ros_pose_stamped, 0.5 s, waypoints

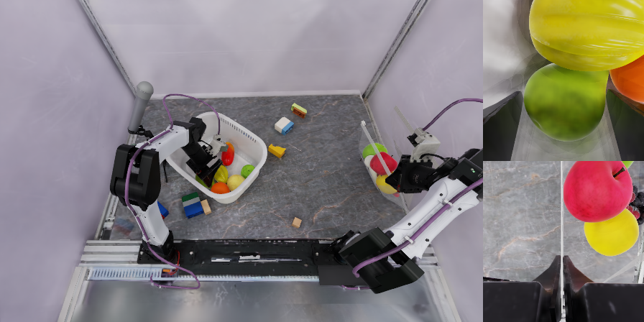R 185 -409 220, 67 14 -73, 9 -99 -11, 2. L 278 191 41, -14 -31 -94, -73 -61 31, 83. Camera -112 15 853, 50 3 -87, 1 -100 -3
right_pose: {position: {x: 0.1850, y: -0.4091, z: 0.2201}, orientation: {x: -0.930, y: -0.023, z: -0.360, w: 0.069}}
right_gripper: {position: 0.0015}
left_pose: {position: {x: 0.2782, y: 0.1911, z: 0.0409}, orientation: {x: 0.897, y: -0.406, z: 0.002, w: 0.174}}
left_gripper: {position: 0.0832}

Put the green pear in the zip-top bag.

right_pose: {position: {x: 0.1919, y: -0.4058, z: 0.2381}, orientation: {x: -0.915, y: -0.045, z: -0.388, w: 0.104}}
right_gripper: {position: 0.0000}
left_pose: {position: {x: 0.2784, y: 0.1912, z: 0.0409}, orientation: {x: 0.897, y: -0.406, z: 0.002, w: 0.174}}
left_gripper: {position: 0.0838}
